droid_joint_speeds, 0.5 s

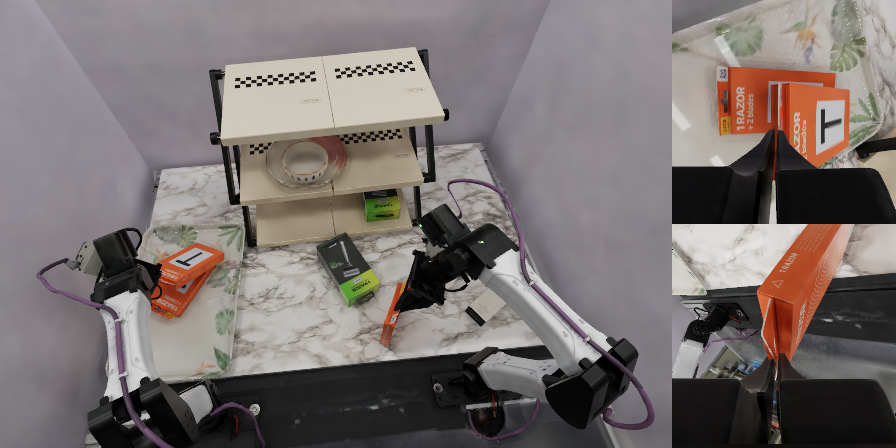R joints 26 67 68 -74 -23 54, 144 -131 206, 6 47 -88, -40 -79 -46, 2. L joints 22 68 56 -36 -12 -43, 290 435 165, 52 44 -74, 84 -44 33, 2. Camera -140 20 962, 55 -4 -83, -10 -99 -2

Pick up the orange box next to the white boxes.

[0.07, 0.05, 0.11, 0.05, 0.00, 0.09, 1.00, 0.30, -0.12, -0.58, 0.53, 0.28, 0.14, 1.00]
